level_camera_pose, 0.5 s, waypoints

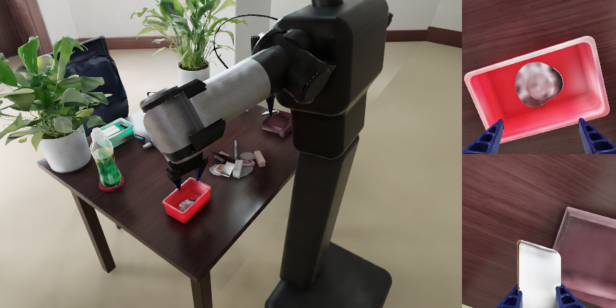R 164 734 1218, 1 99 -10, 21 9 97, 28. L -139 732 784, -11 98 13, 77 0 63, 66. Camera 843, 0 62 79, 100 0 0
R541683554501599490521509597028 L465683446489598513577500563066

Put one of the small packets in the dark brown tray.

R553677573500600500547499588014
